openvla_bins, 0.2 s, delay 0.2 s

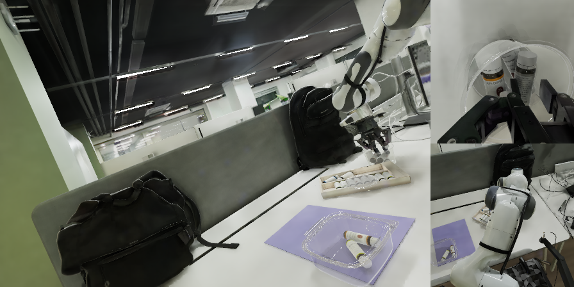R 729 40 924, 41 90 -15, 37 -31 -88, 31. Camera 411, -37 -93 -6

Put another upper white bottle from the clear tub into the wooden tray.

128 129 128 128 128 127 90
